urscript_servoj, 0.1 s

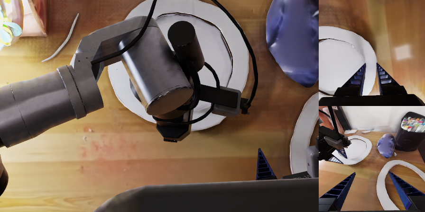R joints 47 -22 14 -142 -7 29 -88, 245 -218 107, 81 13 -57, 17 -99 1, 103. L joints -61 21 -65 -79 63 73 124, 318 -49 23, -8 -25 -96, -98 20 3, 33. Camera 135 8 876, 24 -1 -97, -6 -100 0
servoj([0.8266, -0.3795, 0.2432, -2.4835, -0.1163, 0.5132, -1.5364]) # right
rq_move(0) # right
servoj([-1.0728, 0.3629, -1.1374, -1.3747, 1.0981, 1.2714, 2.1601]) # left
rq_move(173) # left

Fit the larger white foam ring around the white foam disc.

servoj([-1.0642, 0.3649, -1.1442, -1.3846, 1.0804, 1.2626, 2.1419]) # left
rq_move(255) # left
